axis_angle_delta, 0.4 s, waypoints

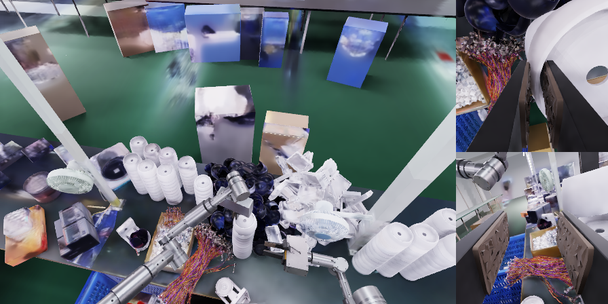R 296 -163 399, 24 97 0, 93 -24 -27, 36. L 442 -38 413, -1 -3 -100, -48 -88 3, 9. Camera -66 -12 1433, 66 0 -75, -2 -100 -2

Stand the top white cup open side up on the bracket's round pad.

right position: 0.0 0.0 0.0; gripper: 3.5
left position: -2.8 2.0 -0.2; rotation: -0.98 0.17 -0.09 16.8; gripper: 0.0
